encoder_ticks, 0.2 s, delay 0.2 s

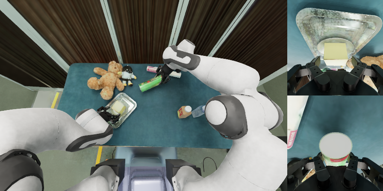R joints -14 47 23 -87 14 118 19, 642 -96 85, -25 47 -85, -92 -40 5, 57. L joints 25 7 -23 -158 -133 149 -58, 407 217 68, 59 -38 -71, 54 84 0, 85. Camera 198 3 858, 38 1 -92, 0 -100 -1
1888,2585,2313,1056,2207,3387,2262,57,2334,2124,1792,246,531,3741,1386,85

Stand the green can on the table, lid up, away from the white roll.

2002,2377,2244,865,2104,3441,2536,17,2356,1979,1800,174,686,3727,1217,85
